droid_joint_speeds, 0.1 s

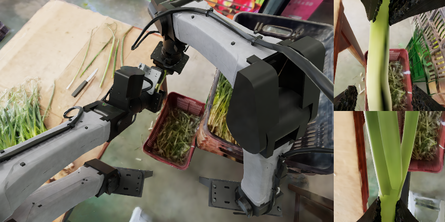R joints 34 124 108 -63 -6 55, 374 68 148, 10 20 -97, -35 -91 -22, 15. L joints -18 71 26 1 4 0, 304 93 124, 65 -30 -69, -38 -93 5, 55. Camera 55 5 615, 34 9 -94, 11 -99 -5

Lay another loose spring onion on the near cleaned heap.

[0.00, 0.00, 0.00, 0.00, 0.00, 0.00, 1.00, -0.01, 0.00, 0.00, 0.00, -0.02, -0.02, 0.41]
